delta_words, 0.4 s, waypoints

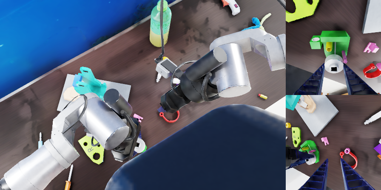R 61 795 205, -48 87 -4, 68 40 61, 31. L -19 840 98, 22 97 -7, 28 0 96, 44. Camera 878, 0 96 29, 100 0 0

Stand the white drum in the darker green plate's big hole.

R tipaway 0 close 1 L right 4 up 2 near 2 tipaway 2 cw 1 tipleft 9 close 44
